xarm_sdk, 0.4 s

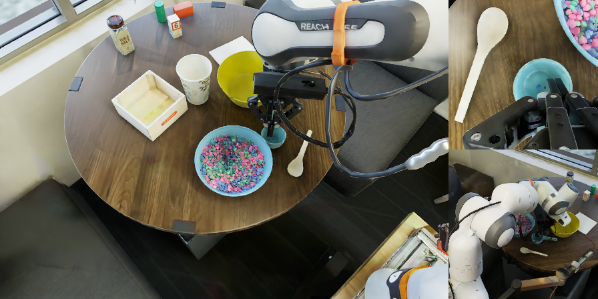R 476 7 45, -28 31 -91, 72 70 1, 3. Camera 264 332 666, 35 -30 -89, -64 -77 0
arm.set_servo_cartesian([476.3, 6.9, 45.0, 179.4, -24.7, 134.5])
arm.set_gripper_position(30)

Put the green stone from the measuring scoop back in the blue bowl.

arm.set_servo_cartesian([462.5, 4.7, 70.9, 180.2, -1.6, 124.8])
arm.set_gripper_position(4)
